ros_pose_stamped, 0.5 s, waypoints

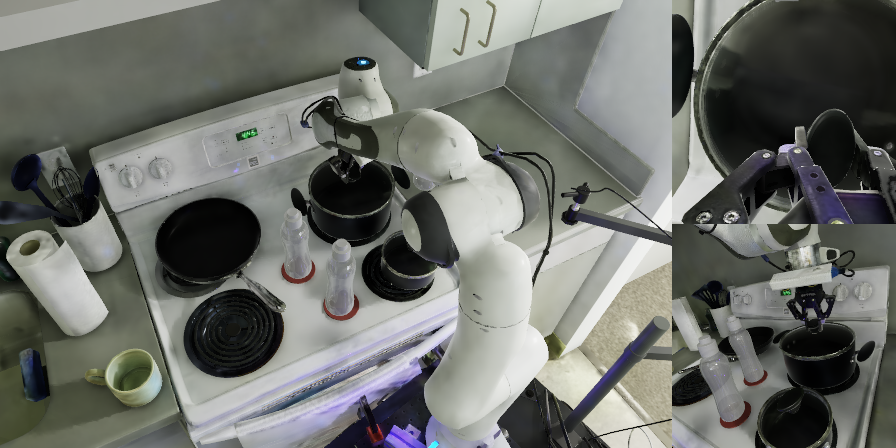R 602 -169 151, 5 0 -100, 2 100 0, 36. Camera -173 477 1147, 51 -39 -76, -61 -79 0
pose: {position: {x: 0.6020, y: -0.1687, z: 0.1515}, orientation: {x: 0.008, y: 1.000, z: 0.000, w: 0.024}}
gripper: {position: 0.0355}

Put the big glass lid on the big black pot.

pose: {position: {x: 0.6047, y: -0.1697, z: 0.1446}, orientation: {x: 0.008, y: 1.000, z: 0.000, w: 0.023}}
gripper: {position: 0.0000}
